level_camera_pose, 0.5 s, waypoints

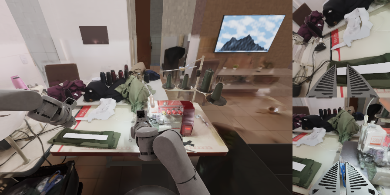R -45 490 514, -15 57 81, 98 -1 18, 15. L -457 489 541, -31 73 60, 89 44 -8, 29. Base. Camera 645, 0 51 86, 100 1 0
R489623379485557581598499518015 L386622385469573560589544492029 B500500500

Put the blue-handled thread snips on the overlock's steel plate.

R490629402498559581600499504000 L386622385469573560589544492030
